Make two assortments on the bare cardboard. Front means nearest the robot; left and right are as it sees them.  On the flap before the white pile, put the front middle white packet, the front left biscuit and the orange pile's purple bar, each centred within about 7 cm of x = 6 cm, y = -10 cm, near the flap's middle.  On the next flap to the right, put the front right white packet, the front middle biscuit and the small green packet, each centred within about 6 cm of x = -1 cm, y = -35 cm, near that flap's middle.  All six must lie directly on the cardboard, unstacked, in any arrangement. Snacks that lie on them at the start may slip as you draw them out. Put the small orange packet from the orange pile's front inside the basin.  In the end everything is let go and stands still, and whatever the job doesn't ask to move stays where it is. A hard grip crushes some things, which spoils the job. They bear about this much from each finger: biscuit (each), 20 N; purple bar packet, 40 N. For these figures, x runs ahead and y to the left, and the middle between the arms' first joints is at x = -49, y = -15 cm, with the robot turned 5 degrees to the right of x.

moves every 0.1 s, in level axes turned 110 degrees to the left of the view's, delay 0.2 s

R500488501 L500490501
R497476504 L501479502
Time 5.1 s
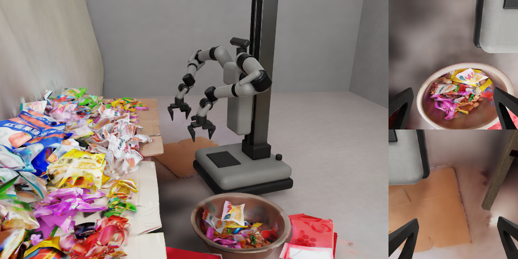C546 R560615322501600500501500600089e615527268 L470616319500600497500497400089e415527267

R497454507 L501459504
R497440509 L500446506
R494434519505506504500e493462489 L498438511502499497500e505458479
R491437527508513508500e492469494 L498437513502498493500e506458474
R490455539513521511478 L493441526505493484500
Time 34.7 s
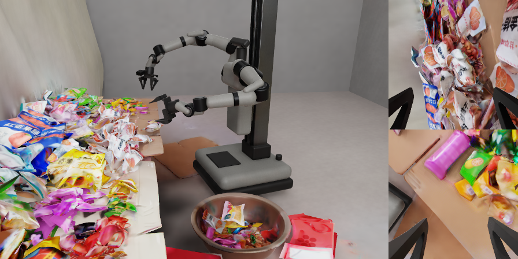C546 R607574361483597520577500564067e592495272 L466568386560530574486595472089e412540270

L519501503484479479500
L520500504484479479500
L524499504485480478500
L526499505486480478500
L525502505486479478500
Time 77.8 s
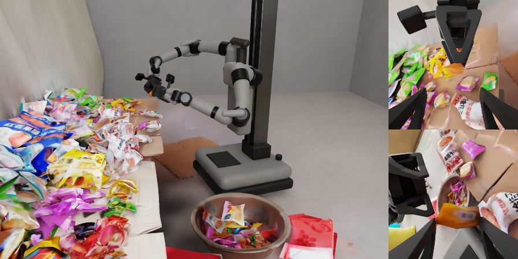C546 R544566365412544517546576546049e600509280 L530561363597517518507550414059e432575283

hold
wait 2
L511502503
L522504507
L534504510
L538503513
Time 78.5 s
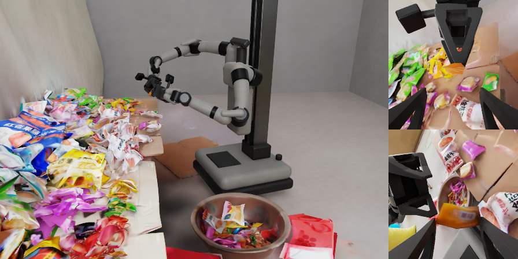C546 R544565365411543517546576546049e600509280 L535563364597517517506550414059e435575285

L531502510
L522501507
L510500505499499500495
L503501503499499500495
L499500502499499500491
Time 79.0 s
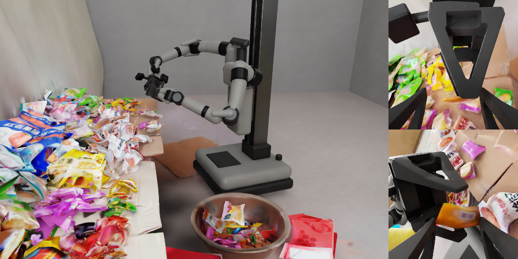C546 R544565365411543517546576546049e600509280 L548564368597517517507551414057e444577291

L499501502499499500491
L499501501499499500491
L499501502499499500491
L499501502499499500491
L499500502500499500491
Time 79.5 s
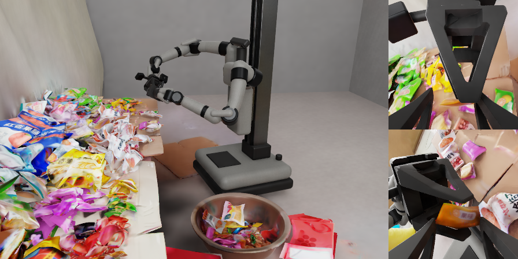C546 R544565365411543517546575547049e600509279 L548564368597517517506550414041e444577292

L498500502500499500491
L498500502500499500491
R500502499 L498501502500499500491
R500502499 L498501502500499500495
R500502499 L498500502500499500495
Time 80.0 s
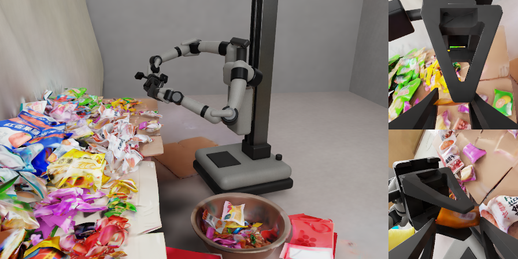C546 R544564366411543518546575548049e600509279 L548564368597517517506550414032e444577292

R500502499 L499500502500499500495
R500502499 L499500502500499500505
R501502499 L499500502
L499500502
R500502499500500499520 L498500502
R500501499500500499520 L498501502
R500502499499500499513
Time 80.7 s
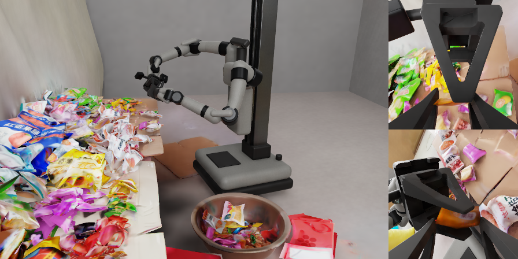C546 R544564366411543518546575548055e600509279 L548564368597517518507550414032e444577292

L502501497
R508496501 L501501498
R515492499 L501501498
R525488497 L490499496
R534484496 L479497494
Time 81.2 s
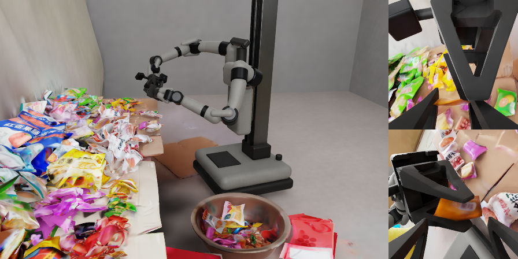C546 R544564364411543516545576547067e601508279 L547564369597517519508550414032e443576291

R532485497 L457494491498499502500
R524488498 L443496488496498504500
R512493499 L433506489491494511500
R505497500 L432515491486490517500
R502498501 L432516490484489519500
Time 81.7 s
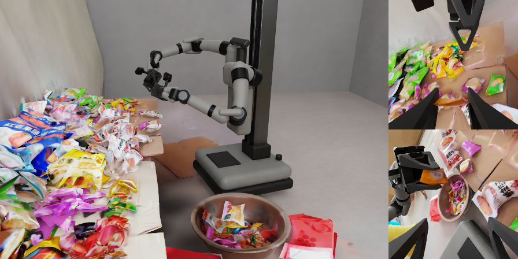C546 R556559362411543517546576547067e602506275 L526561366595523523510547412032e430570283

R502499501 L432514489485489518500
R502499501 L431516489484489519500
R502499501 L432518489483489519500e474440474
L432516489484489518500e481438475
L430513490485489519500
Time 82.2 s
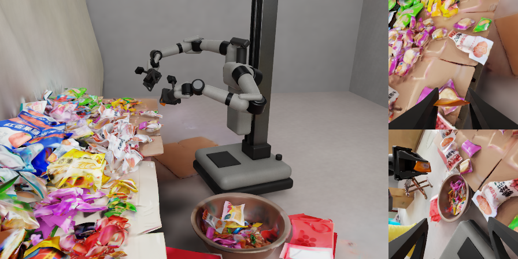C546 R557559363412543517546575547067e602506275 L492569362576557529517525405032e413550270

L429515489486489518500
L433518486486489517500
L435524483486489516500
L436530480486489515500
L440535476487490513500
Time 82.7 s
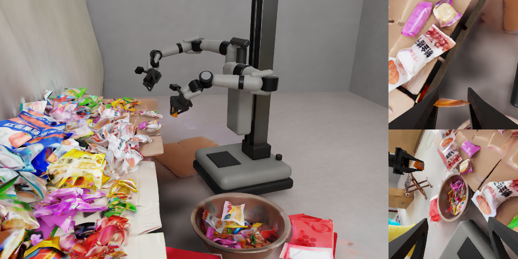C546 R557558363412543517546575547067e602506275 L459576357549583526530512405032e409526261

L443537474488490512500
L448540473490491511500
L451541473492492511500
L455545471493493509500
L457547471494494508500e500501497
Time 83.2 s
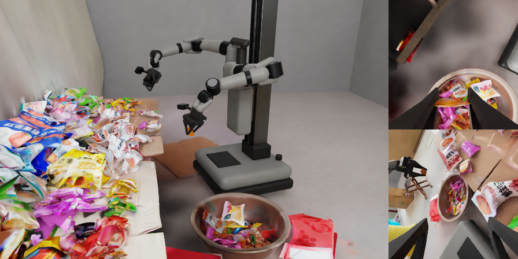C546 R557558363412543517546575547067e602506275 L434593346530594516544501410032e410515256

L462550469495495507500e499506498
L469548471497496505500
L473547474499497504500
L468553467497495505500
L469556464496495504500
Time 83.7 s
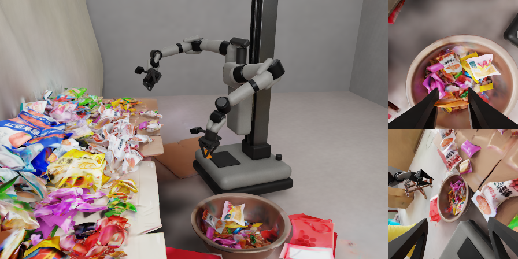C546 R557558363412543517546575547067e602506275 L415617332517598510552500415032e410516255

L473553467497496504500
L474554468498497504500
L476556466497497503500
L475556465497496502500
L475556466497496503500
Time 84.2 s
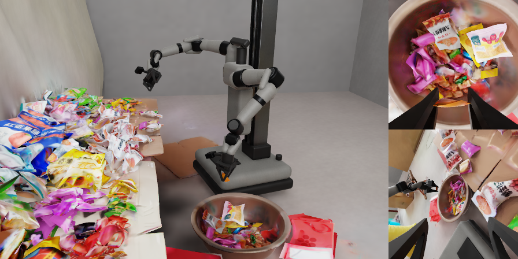C546 R557558363412543517546575547067e602506275 L397645314506600505559501419032e408529256

L478559469498496503500
L481562473498496502500
L488564481
L494565486
L503554491499499497500
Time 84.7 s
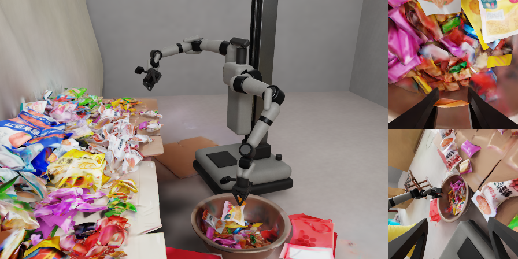C546 R557558363412543517546575547067e602506275 L381673300497600502564503423032e408550254

L508542494499499496500e516541502
L508521501501500497500e509519505
L504505507
L502496511
L502497508
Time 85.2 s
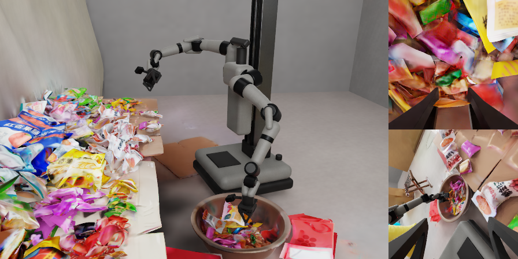C546 R557558363412543517546575547067e602506275 L382690295500600499565499424032e413569252

L502498505
L502499505
L501499504
L500499503
L501499502
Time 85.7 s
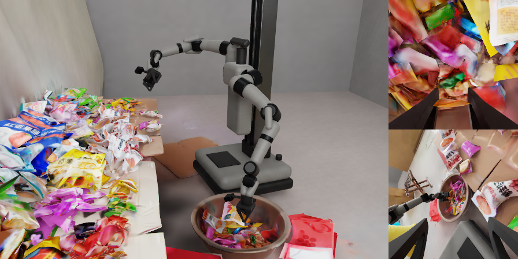C546 R557558363412543517546575547067e602506275 L382690296500600500565500424032e413569252

hold
hold
hold
hold
L498510500
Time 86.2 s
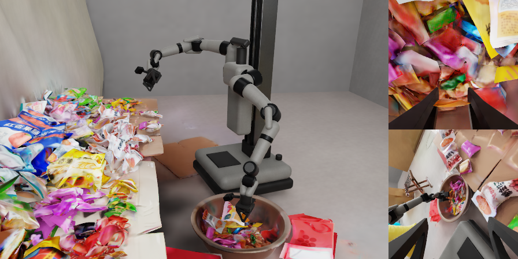C546 R557558363412543517546575547067e602506275 L382690297501600501564500423032e414572253

L498521501
L502535500
L511544499499500497500
L514538499499499496500
L517529501499499496500
L515515504499500497519
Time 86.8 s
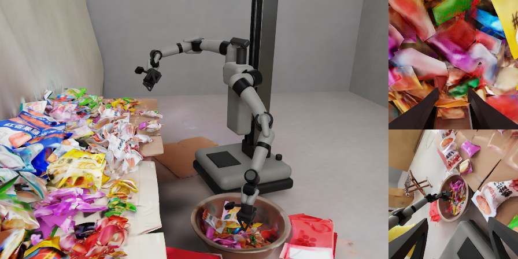C546 R557558363412543517546575547067e602506275 L377702297498600501564502423032e422583258

L516509501499500497519
L510505499499500497513
L502501498
L504502496
L505503496
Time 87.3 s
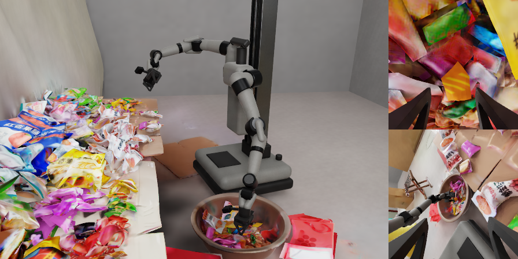C546 R557558363412543517546575547067e602506275 L379705300499600502564502423049e429589263

L499501498
L500501498
L504503496
L503503497
L498500499
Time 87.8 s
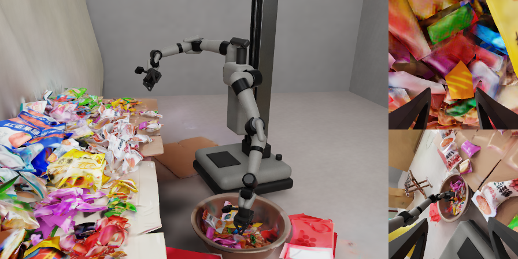C546 R557558363412543517546575547067e602506275 L382706299501600501563500423049e429589263

hold
L504502499
hold
L498499500
L497498501
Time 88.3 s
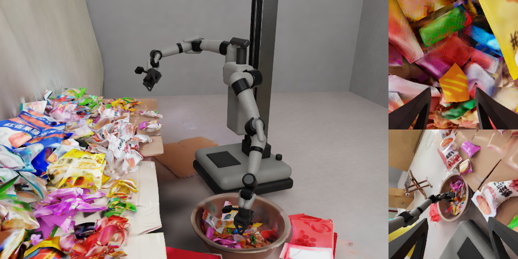C546 R557558363412543517546575547067e602506275 L382706299501600500564499423049e430590263

hold
L500491505501501501500
L499487501501500501500
L489474500501498502500
L479448504501498504500
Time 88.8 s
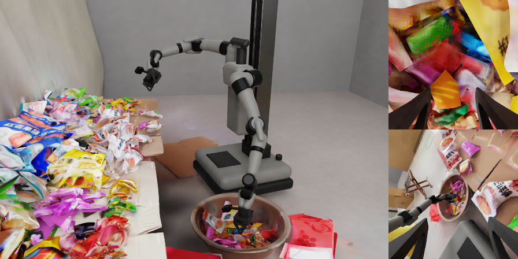C546 R557558363412543517546575547067e602506275 L387707297504600499563497422049e425583262

L482432507501499504500
L484425507501500504500
L482426504501500504500
L487443501
L491458501
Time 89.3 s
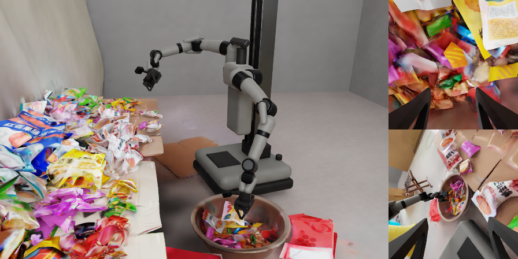C546 R557558363412543517546575547067e602506275 L384682298503600500564498423049e412560259

L495479501
L499493500
hold
hold
hold
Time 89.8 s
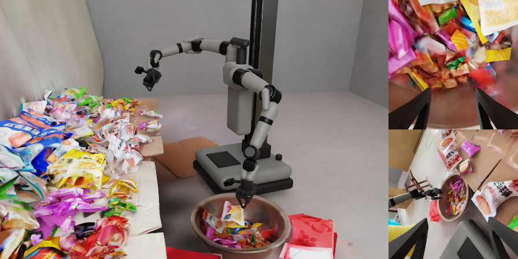C546 R557558363412543517546575547067e602506275 L381668298501600500564500423049e409545257

hold
hold
hold
hold
hold
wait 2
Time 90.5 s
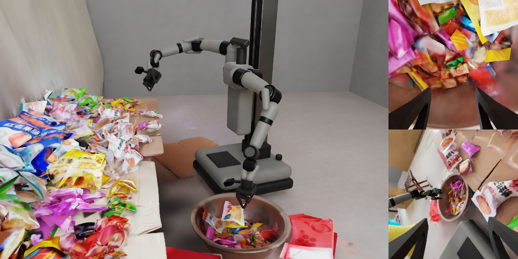C546 R557558363412543517546575547067e602506275 L381669298501600500564500423049e409545257

hold
hold
hold
hold
hold
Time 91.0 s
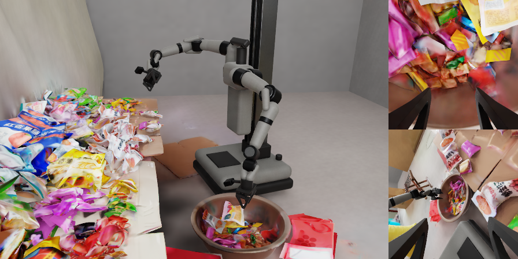C546 R557558363412543517546575547067e602506275 L381668298501600500564500423049e409545257

done
